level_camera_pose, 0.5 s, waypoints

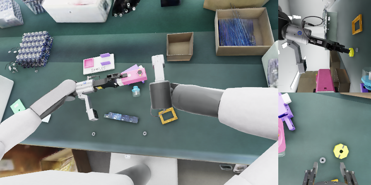R -15 685 236, 2 95 31, 100 -3 3, 52. L -173 608 290, 99 -1 16, 1 100 1, 40. Camera 737, -17 92 34, 98 18 0
R496671309502595531600497503052 L457652322599499516501600501040

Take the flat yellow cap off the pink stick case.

R493670308497598518598500520052 L457652322599499516501600501028
